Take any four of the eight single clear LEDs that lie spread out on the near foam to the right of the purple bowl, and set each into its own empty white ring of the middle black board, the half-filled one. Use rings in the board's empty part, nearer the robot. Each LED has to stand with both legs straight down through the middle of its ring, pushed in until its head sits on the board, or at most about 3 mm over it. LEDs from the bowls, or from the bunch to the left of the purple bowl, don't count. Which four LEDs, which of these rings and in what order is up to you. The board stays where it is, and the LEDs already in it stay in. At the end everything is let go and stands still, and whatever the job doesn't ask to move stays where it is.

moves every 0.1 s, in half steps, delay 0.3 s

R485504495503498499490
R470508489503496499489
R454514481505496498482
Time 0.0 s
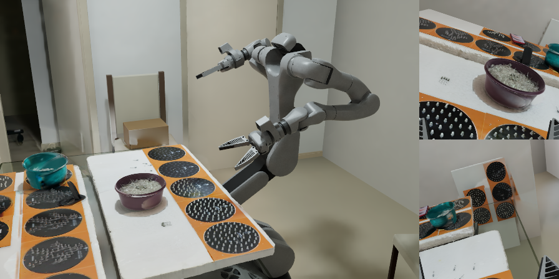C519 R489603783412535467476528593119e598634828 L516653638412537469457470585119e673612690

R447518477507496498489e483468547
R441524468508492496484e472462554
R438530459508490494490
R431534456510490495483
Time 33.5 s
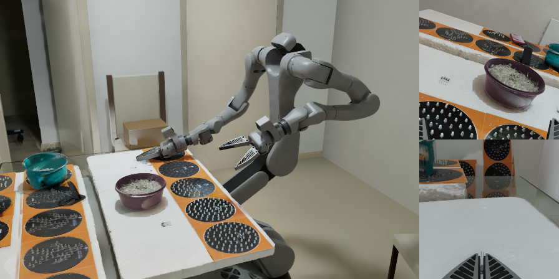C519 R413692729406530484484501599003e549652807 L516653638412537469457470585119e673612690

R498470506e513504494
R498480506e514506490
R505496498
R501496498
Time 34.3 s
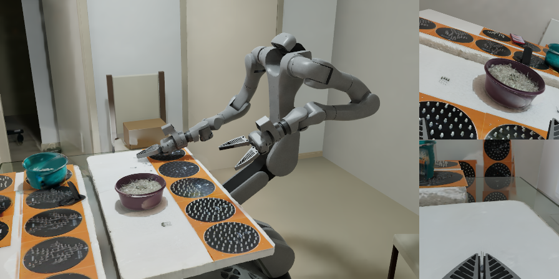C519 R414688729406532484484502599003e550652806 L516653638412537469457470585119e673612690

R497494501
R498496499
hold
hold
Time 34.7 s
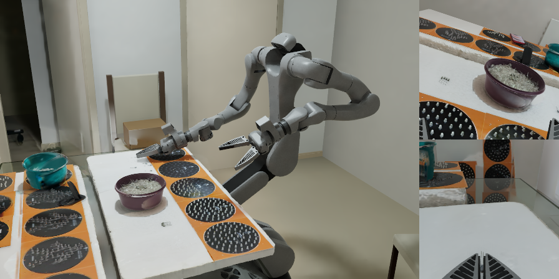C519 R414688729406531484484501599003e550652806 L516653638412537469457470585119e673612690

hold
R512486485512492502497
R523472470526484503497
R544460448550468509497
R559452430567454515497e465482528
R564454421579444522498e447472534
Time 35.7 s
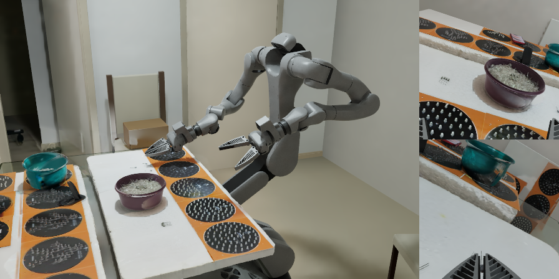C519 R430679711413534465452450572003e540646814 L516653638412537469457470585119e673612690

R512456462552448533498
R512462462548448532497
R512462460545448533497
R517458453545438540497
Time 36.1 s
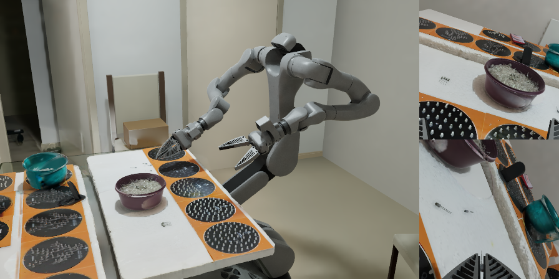C519 R443677697426540445446417513003e520631821 L516653638412537469457470585119e673612690

R525464447551428542497
R526468450551424546497
R531470449549420547497
R539486457546420544497
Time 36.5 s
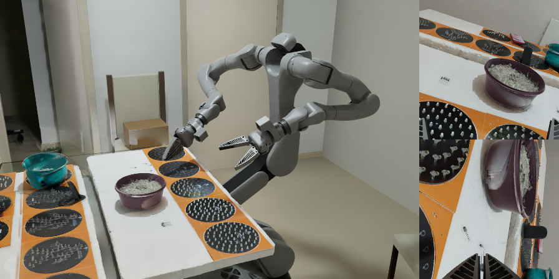C519 R451675688444547432472412462003e506613825 L516653638412537469457470585119e673612690

R542490460542420543497
R553498464542416543497e452444451
R559502466544412543497e445444427
R568512469545408542497
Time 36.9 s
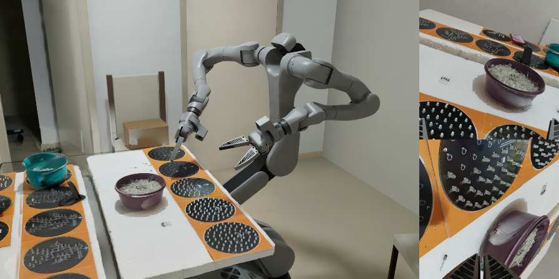C519 R460672678469558424529430435003e497596823 L516653638412537469457470585119e673612690

R577512468543404539497
R580512471543402539497
R585516475544400537497
R581520480540412531497e494452334
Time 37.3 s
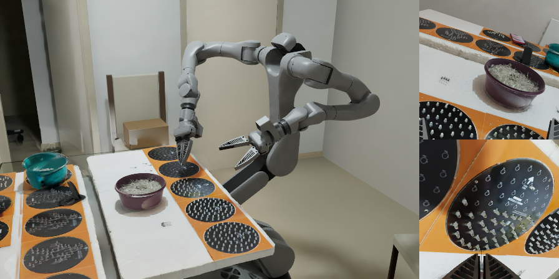C519 R473674671496575434582465455003e487584807 L516653638412537469457470585119e673612690

R576522483537422526497e513466345
R560528492528446516497
R543522492519464511497
R521522501509482505497
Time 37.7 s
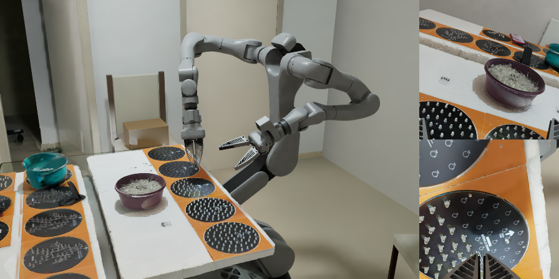C519 R488678667510591461599494511003e482572778 L516653638412537469457470585119e673612690

R510520501504494501497
R503518503
R504518501
R504512501
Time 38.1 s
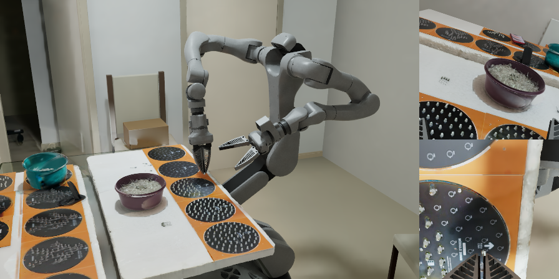C519 R495682666510596473595499532003e485569763 L516653638412537469457470585119e673612690

R504506501
R504504501
R504504501
R504504501
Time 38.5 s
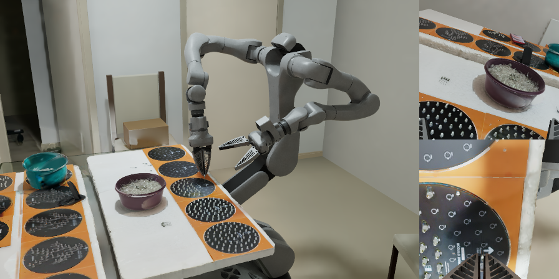C519 R495684666510596474595499532003e485570762 L516653638412537469457470585119e673612690

R504504501
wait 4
R499504502
R499506502
R499506502
R498506499
R496506499
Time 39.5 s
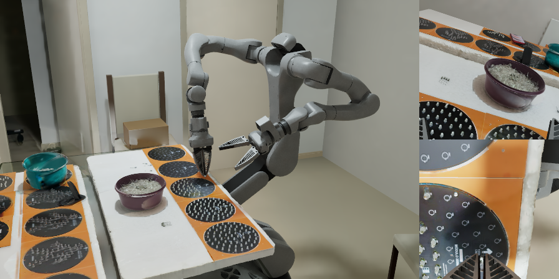C519 R495685666511596474595498532003e485571762 L516653638412537469457470585119e673612690

R496508499
R498506499
R497506501
R497504501
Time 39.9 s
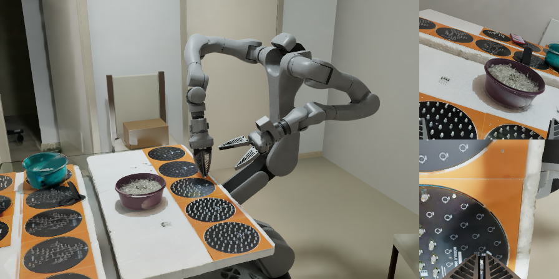C519 R495686666511596474595498532003e485572762 L516653638412537469457470585119e673612690

R497504503
R497504503
R497504503
R497504503
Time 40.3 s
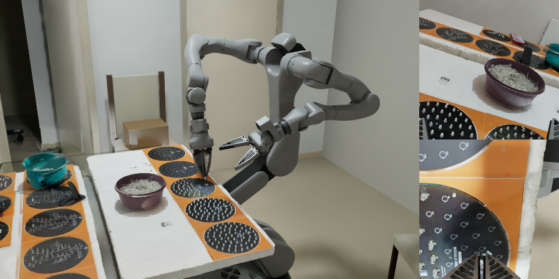C519 R495686666511596473595498532003e485572762 L516653638412537469457470585119e673612690

R497504503
R497504503
R497504503
R497498503
R497494503
R497490503
R496486505
R497488503
R500488500
R502492501
R502494501
R502494501
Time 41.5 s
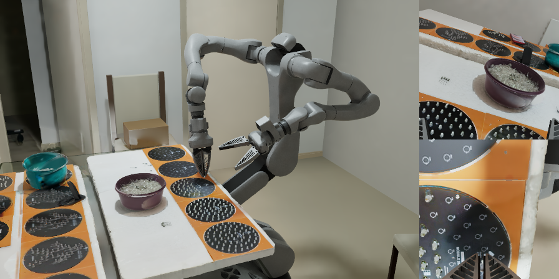C519 R495685666510596474595499532003e485571762 L516653638412537469457470585119e673612690

R502494501
R502496501
hold
hold
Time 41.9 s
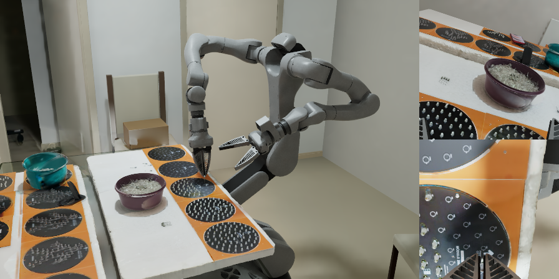C519 R495685666510596474595499533003e485571762 L516653638412537469457470585119e673612690

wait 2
R500502500
R500506500
R500508500
R500510500
R500512500
R498512499
R498512499
R496512499
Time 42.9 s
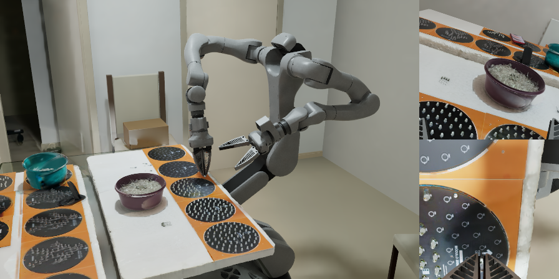C519 R495685666511596474595498532003e485571762 L516653638412537469457470585119e673612690

R496510499
R496506499
R496506499
R496506499
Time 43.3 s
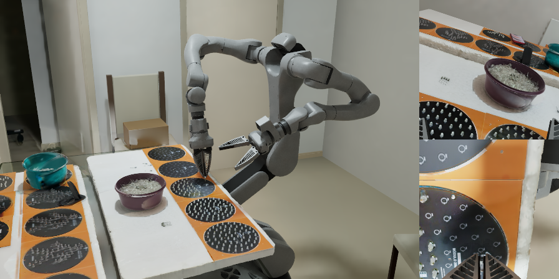C519 R496686666511596474595498532003e485572762 L516653638412537469457470585119e673612690

R497504501
R497504501
hold
hold
hold
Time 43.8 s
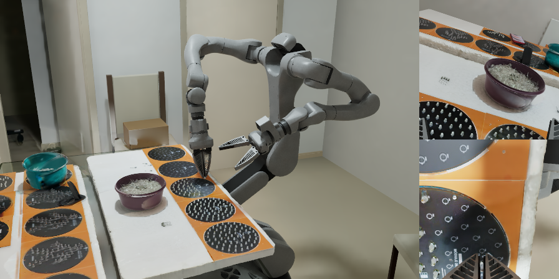C519 R495687666511596474595498532003e485572762 L516653638412537469457470585119e673612690

hold
R500504500
R500506500
R500510500504500501497
R500514500508500503497
R501516503513500505497
R501516503517500506497
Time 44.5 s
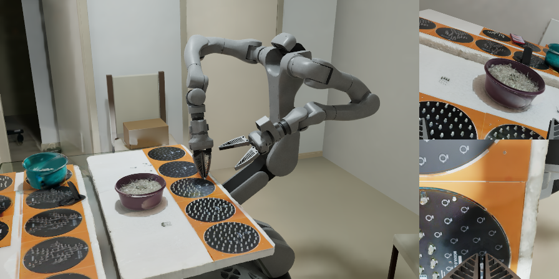C519 R495688666511596474595498532003e485573761 L516653638412537469457470585119e673612690

R502512501517500506497
R502512501517500506497
R501508503511500504497
R499506504508500503497
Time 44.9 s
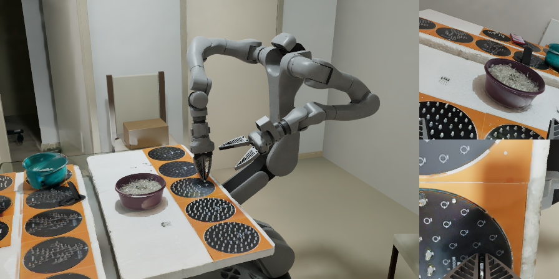C519 R495691666507598482595499533003e488573753 L516653638412537469457470585119e673612690

R499504504504500501514
R499504504502500501513
R499502504500500500511
hold
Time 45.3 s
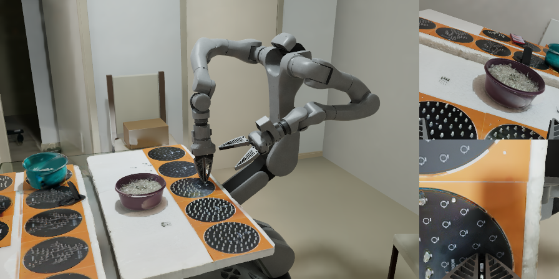C519 R495692665505599489595499532004e491574747 L516653638412537469457470585119e673612690

hold
hold
hold
hold
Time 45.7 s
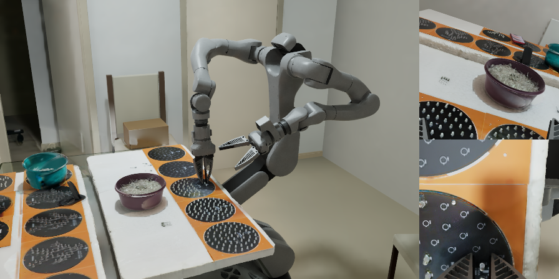C519 R495692666505599489595499532015e491574747 L516653638412537469457470585119e673612690

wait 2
R501488498
R501476498
R494472500495512496500
R489476502490526492500
R468478506479548486500
R462480510471564479500
R444480514463582472500
R438478514457594465500
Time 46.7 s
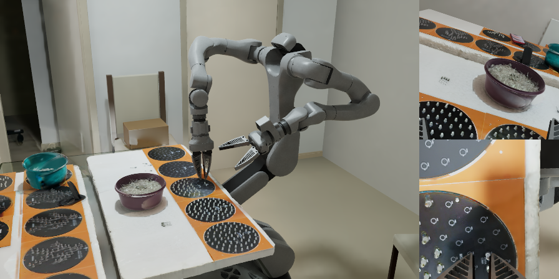C519 R493687665506598482598498520015e488574754 L516653638412537469457470585119e673612690

R433482516455598460500
R433484516454596456500
R434486519451594453500
R432488522451592453500e577602640
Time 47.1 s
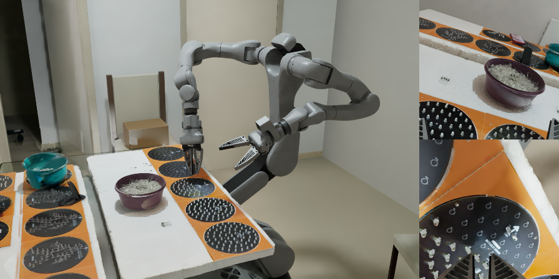C519 R483682666506588453591476467015e483584783 L516653638412537469457470585119e673612690

R435494528451590453500e587598614
R444512537451586448500
R445506535449584448500
R438504537448584449500
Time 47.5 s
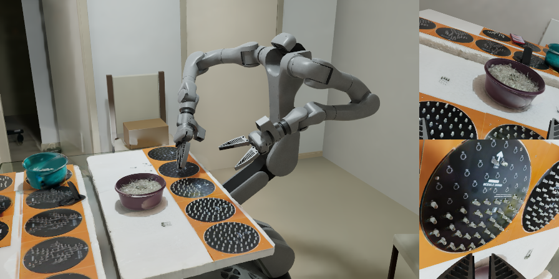C519 R468675667490565425544435438015e493601812 L516653638412537469457470585119e673612690

R439508540445584451500
R441516545445584451500e572598490
R448524551444582448500e580608473
R458540557443580446500
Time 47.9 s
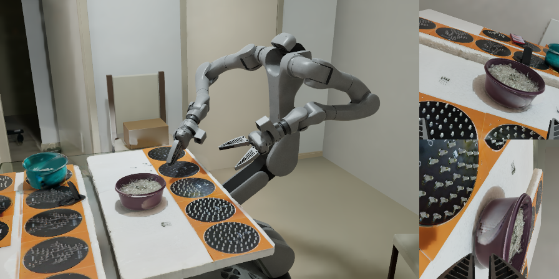C519 R454673673460543419483410461015e507616823 L516653638412537469457470585119e673612690

R457546561440576449500
R454548562437574450500
R453556566432572452500
R450554563426572457500
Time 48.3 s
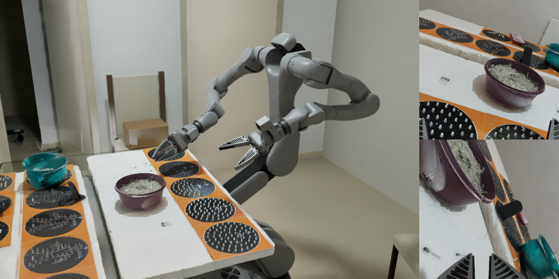C519 R438673684428530437447418522015e522635816 L516653638412537469457470585119e673612690

R453558560428566464500
R455552554432560471500
R464544542445546480500e572522413
R471536532456534486500e557512425
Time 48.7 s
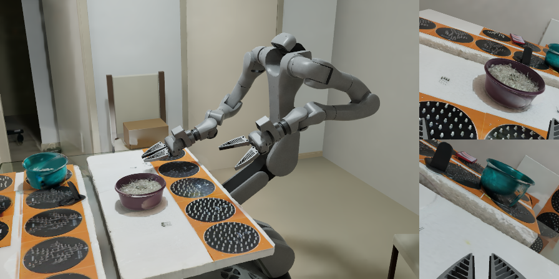C519 R425680699411529465455460580015e541651801 L516653638412537469457470585119e673612690

R488532515471520492500
R495522507484512496500
R497510503494506498500
R497502503
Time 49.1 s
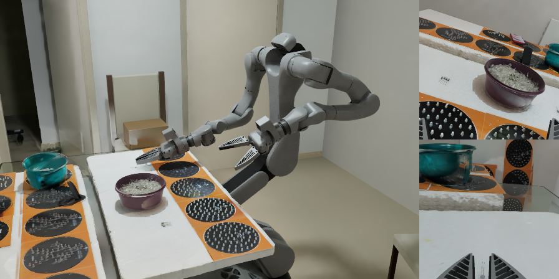C519 R417687707406530482480496598015e553655787 L516653638412537469457470585119e673612690

R497500503
R496500505
R496498505
R497498503
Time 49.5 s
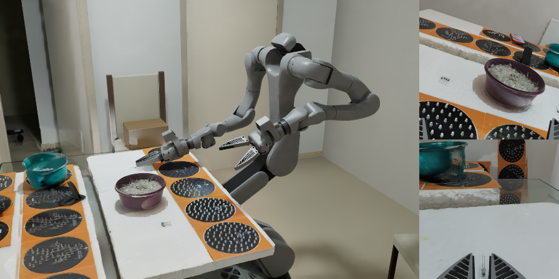C519 R417689707406531483483501598015e555656784 L516653638412537469457470585119e673612690

hold
hold
hold
R496504499
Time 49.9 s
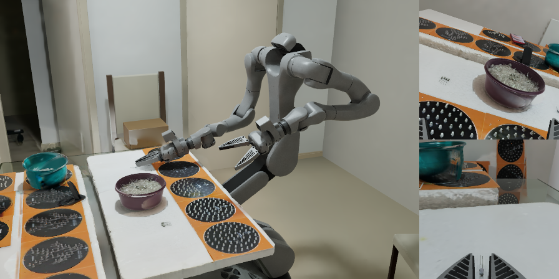C519 R416689708406531484483500599015e555655783 L516653638412537469457470585119e673612690

R491508497498498499500
R491508495
R496510494
R499510496e511500487
R502508494e514500486
R506514494
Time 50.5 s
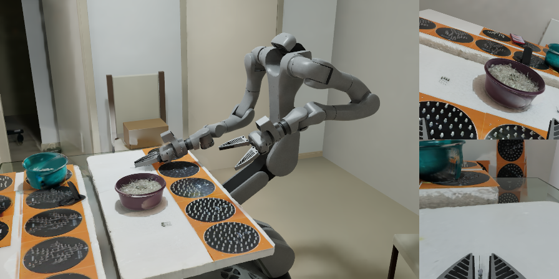C519 R415690708406531484483501599015e554655783 L516653638412537469457470585119e673612690

R506512496
R503504497
R503502497
R503502497
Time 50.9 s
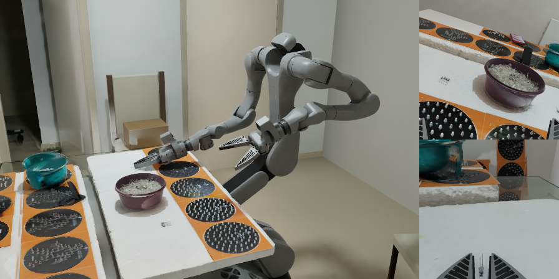C519 R414692708406531484483501599015e555655781 L516653638412537469457470585119e673612690

hold
hold
hold
R502504501
